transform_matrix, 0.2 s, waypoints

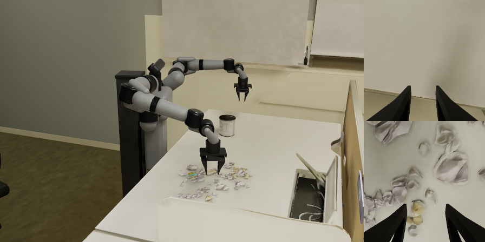R 339 -449 88, -1 0 -100, 99 15 -1, 44. L 470 419 130, 0 -1 -100, -100 0 0, 28. Base. Camera 393 -1880 823, -11 93 -34, 99 12 0
right matrix: -0.148 0.989 -0.009 0.339 0.989 0.148 0.001 -0.449 0.002 -0.009 -1.000 0.088; gripper: 0.044
left matrix: 0.001 -1.000 0.002 0.470 -1.000 -0.001 -0.005 0.419 0.005 -0.002 -1.000 0.130; gripper: 0.028
base: 0.000 0.000 0.000

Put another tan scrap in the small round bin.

right matrix: -0.125 0.992 -0.009 0.331 0.992 0.125 -0.002 -0.494 -0.001 -0.009 -1.000 0.067; gripper: 0.045
left matrix: 0.001 -1.000 0.000 0.470 -1.000 -0.001 -0.005 0.419 0.005 0.000 -1.000 0.130
